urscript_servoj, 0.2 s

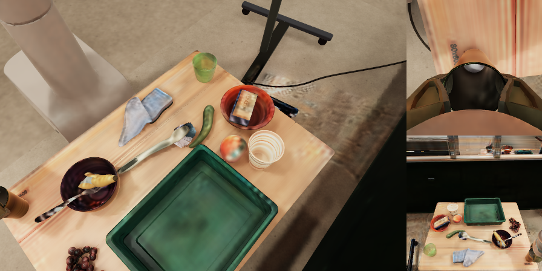R joints -51 49 58 90 -43 67 -63, 368 -378 80, 0 0 -100, 99 -16 0, 94. Camera 833 -151 719, -31 34 -89, 74 67 0
servoj([-0.8904, 0.8591, 1.0063, 1.5631, -0.7428, 1.1673, -1.0942])
rq_move(108)

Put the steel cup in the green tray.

rq_move(171)
